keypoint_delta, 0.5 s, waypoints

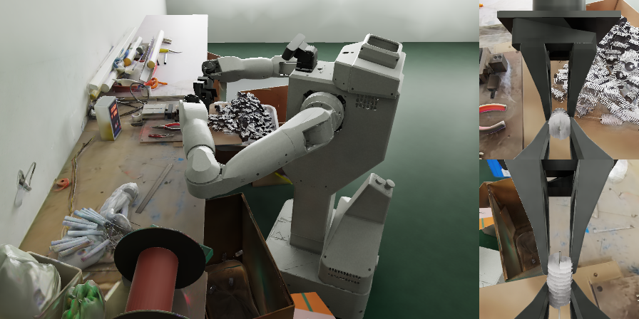R -164 869 1674, -11 51 -86, -99 0 13, 17. L -167 850 1650, 11 49 86, 99 1 -13, 17. Camera 1021, 0 56 83, 100 0 0

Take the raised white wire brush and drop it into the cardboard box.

R501500500519500497481500501 L500500501495500501506500500
